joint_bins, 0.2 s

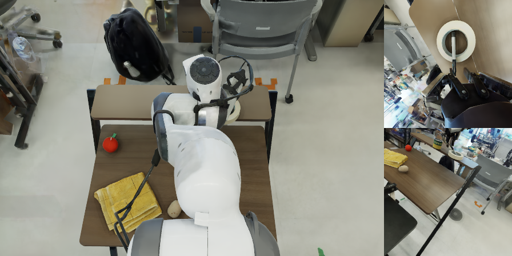R joints -2 58 3 -68 -4 151 -66, 864 5 183, 42 1 -91, -84 38 -38, 40. Camera 245 2 1034, 51 3 -86, 5 -100 -1

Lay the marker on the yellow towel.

128 128 128 129 128 127 128 100
